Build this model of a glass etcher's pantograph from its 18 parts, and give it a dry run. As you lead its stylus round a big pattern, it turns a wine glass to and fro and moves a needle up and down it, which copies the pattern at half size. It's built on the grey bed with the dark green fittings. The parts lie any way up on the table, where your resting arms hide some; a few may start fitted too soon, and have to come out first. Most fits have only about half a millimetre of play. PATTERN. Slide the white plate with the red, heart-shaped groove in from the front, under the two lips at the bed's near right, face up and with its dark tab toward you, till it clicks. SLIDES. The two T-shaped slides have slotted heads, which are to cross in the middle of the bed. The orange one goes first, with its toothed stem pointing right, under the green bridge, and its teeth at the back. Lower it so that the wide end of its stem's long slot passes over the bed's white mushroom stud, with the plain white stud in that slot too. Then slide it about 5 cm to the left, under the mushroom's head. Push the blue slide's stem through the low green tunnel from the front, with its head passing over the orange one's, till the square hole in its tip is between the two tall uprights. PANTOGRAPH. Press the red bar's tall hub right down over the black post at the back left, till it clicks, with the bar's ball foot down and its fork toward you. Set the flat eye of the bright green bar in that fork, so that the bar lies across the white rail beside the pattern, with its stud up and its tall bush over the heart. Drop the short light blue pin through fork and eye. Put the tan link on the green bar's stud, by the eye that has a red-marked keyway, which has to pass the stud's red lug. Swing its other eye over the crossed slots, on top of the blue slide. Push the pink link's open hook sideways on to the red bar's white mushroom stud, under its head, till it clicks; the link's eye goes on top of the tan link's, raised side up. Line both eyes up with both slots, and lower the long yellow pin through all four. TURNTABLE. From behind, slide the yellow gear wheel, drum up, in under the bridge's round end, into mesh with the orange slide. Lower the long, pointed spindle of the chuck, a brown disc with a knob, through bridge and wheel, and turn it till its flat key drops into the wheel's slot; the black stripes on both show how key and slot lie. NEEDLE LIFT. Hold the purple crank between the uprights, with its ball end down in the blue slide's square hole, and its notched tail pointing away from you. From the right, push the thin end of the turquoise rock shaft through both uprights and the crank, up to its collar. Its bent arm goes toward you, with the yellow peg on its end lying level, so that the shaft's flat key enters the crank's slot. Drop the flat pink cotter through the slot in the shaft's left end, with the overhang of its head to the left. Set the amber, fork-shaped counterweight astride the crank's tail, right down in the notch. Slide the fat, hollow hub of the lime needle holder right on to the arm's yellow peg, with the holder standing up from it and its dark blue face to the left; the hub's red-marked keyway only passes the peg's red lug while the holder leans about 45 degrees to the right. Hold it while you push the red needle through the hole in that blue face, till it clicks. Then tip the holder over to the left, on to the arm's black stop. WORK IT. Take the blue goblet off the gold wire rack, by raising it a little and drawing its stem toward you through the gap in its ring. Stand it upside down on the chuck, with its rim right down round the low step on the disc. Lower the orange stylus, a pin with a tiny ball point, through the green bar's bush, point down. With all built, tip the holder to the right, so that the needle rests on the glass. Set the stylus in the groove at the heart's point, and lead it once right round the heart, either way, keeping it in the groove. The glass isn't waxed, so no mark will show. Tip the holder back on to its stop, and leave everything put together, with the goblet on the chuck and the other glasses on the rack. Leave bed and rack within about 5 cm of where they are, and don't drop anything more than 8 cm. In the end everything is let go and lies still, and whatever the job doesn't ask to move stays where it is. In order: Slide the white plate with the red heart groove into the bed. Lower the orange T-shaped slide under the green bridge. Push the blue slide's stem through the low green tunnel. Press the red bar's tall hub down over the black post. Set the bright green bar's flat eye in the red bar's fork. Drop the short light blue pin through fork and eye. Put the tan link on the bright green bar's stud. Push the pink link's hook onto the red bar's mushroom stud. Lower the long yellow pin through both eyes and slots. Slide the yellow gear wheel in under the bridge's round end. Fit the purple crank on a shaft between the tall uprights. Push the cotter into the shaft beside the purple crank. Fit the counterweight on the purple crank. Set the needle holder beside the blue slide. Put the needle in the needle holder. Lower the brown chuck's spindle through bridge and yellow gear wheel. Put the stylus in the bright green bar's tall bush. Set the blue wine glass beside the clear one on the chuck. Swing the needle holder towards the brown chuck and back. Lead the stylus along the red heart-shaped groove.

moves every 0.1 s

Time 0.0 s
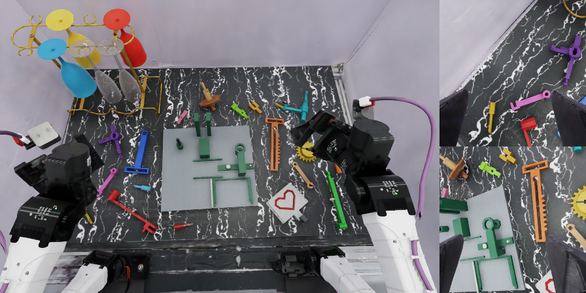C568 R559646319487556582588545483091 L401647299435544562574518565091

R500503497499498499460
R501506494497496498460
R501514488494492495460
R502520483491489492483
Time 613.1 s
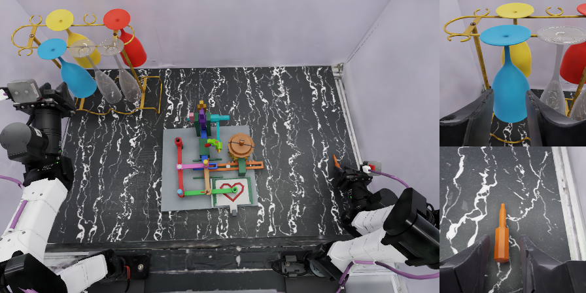C568 R609703313498526597600498502034 L393631347487482598599504514036

R500499506502500499500 L497514507516504499500
R500500505 L501510504516504500500
R501500505501501500500 L502508502514504500500
R501498505 L503508501512503499500
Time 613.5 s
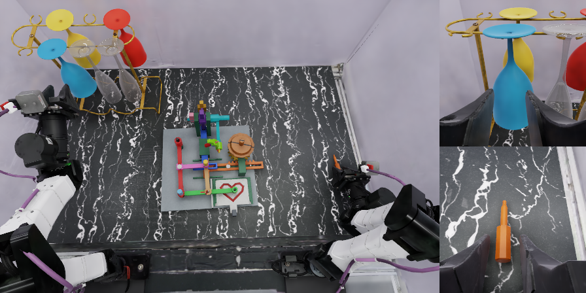C568 R609705314498527596600499502034 L392635348487471595599504514036

R501497506 L502509501510503499500
R501498504 L502509501507503499500
R500499504501500500500 L503513501506503498500
R501498505 L503516501505502498500
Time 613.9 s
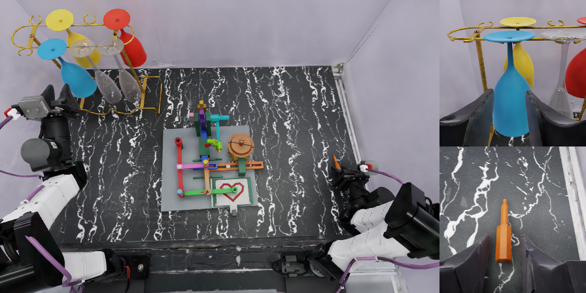C568 R609706314498527596600500502034 L392634348488463592599504514036

R501498505 L502518501504502498500
R500498504 L502518502502502498500
R499497503 L502514501501502498500
R499497503 L503511501501503498500
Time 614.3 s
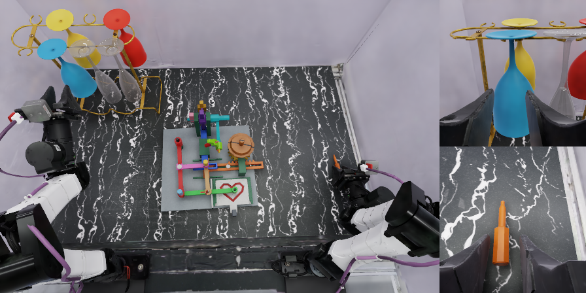C568 R609706314498527596600499502034 L392635348487460591599504515036

R499497503 L503513502500503497500
R499497503 L502515502499503497500
R499497502 L503517503498503497500
R500497502 L502516503498502498500
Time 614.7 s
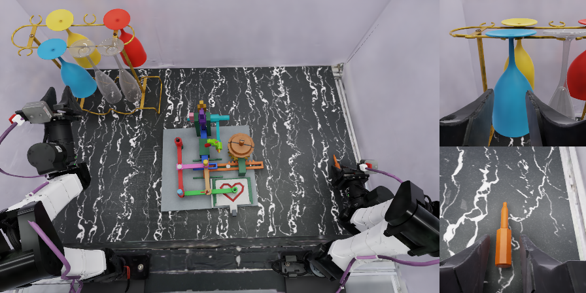C568 R608706315497527596600500503034 L392637348487460591599502515036

R501498501 L503510502498502499500
L502502500
L502498499
L502497499
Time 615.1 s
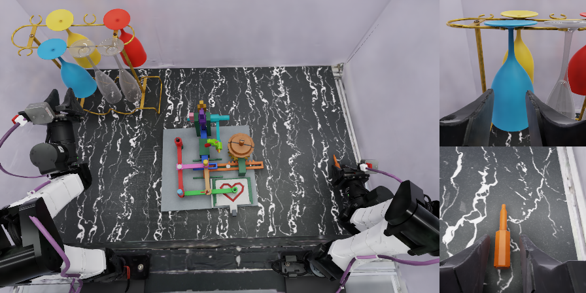C568 R609705315498526597600499502034 L392639349487462591599501514036

L502498500
L501498500
L501498500
L501498500
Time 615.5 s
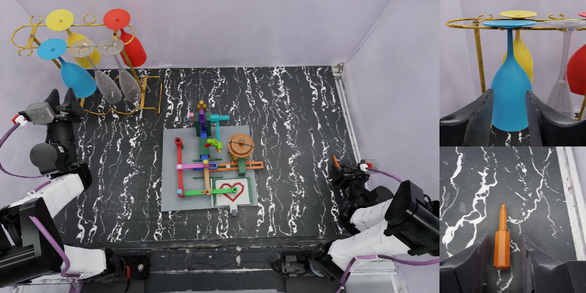C568 R609705315498526597600499502034 L392639349488461591599501514036

hold
hold
hold
hold
R500500499499500500466 L499506504496500499494
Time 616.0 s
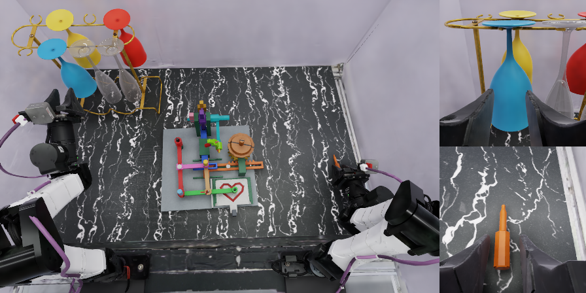C568 R609705315498526597600499502028 L392639349488462592599501514035

R500500499499500500466 L498514508492500498494
R500500499499500500478 L497521512487500497495
R500500499499500500486 L496524515485499497500
R500500499499500500486 L495513521486499498500
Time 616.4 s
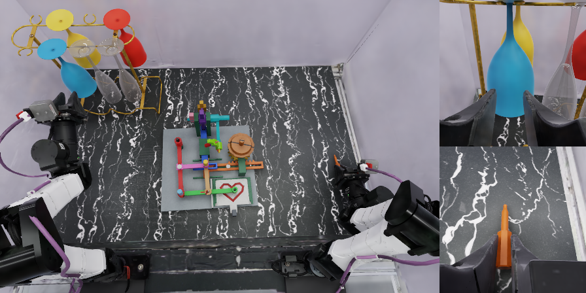C568 R609705315498526597600499502015 L392646350487473595599499513031

R500500499499500501486 L494498526489499499500
L495480530494500500500
L496473530498500501500
L498482523
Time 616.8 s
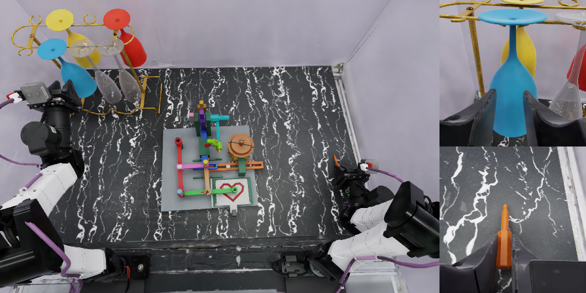C568 R609705315498527596600500502015 L390639357487475596599499513031

L499488521499500502500
L499493520498499501500
L498495523
L498494523
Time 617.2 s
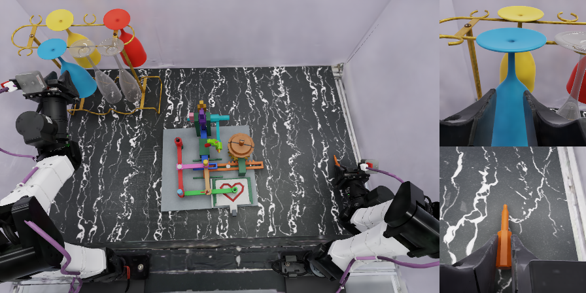C568 R609705315498527596600500502015 L389635361488475596599499513031

L498497523
L497501522
L498502518
L498500516
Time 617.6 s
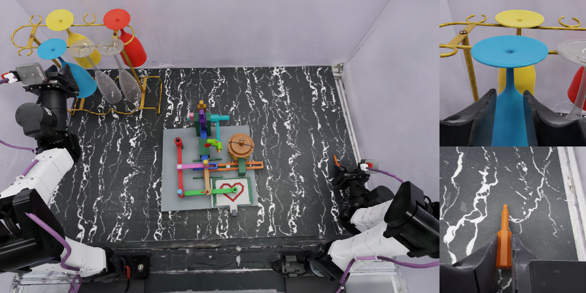C568 R609705315498527596600500502015 L389635366488476596599499512031

L498498515500499502500
L498496516
L498498515
L498497514
